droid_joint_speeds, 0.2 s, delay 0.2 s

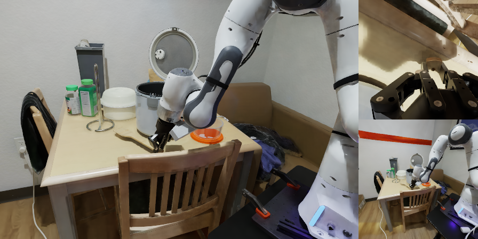R joints 14 25 2 -132 -29 173 35, 554 193 33, 28 4 -96, -15 99 0, 25. Camera -63 650 506, 68 -62 -40, -65 -75 5

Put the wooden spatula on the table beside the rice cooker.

[0.04, 0.06, -0.05, 0.02, -0.03, 0.05, 0.04, 1.00]
